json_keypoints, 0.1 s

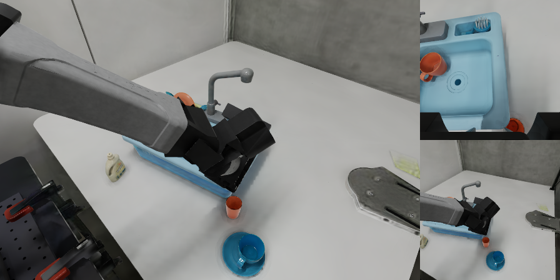R 481 -180 132, 62 26 -74, 20 -96 -17, 39. Camera 214 -394 568, 53 51 -68, 70 -72 0
{"arm": {"points": [405.8, -210.8, 220.0, 474.8, -151.5, 136.5, 486.8, -208.1, 126.8]}}

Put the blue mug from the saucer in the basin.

{"arm": {"points": [380.0, -237.1, 240.7, 451.9, -181.2, 156.8, 462.1, -240.8, 148.1]}}
